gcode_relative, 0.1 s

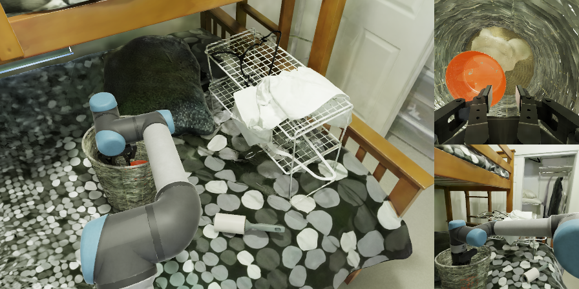R 573 627 153, -2 0 -100, -66 75 1, 33. Camera -29 44 1106, 63 23 -74, 34 -94 0

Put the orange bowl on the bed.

G91 G1 X0.0 Y0.0 Z0.7 A-0.1 B0.1 C-0.1 S33.1
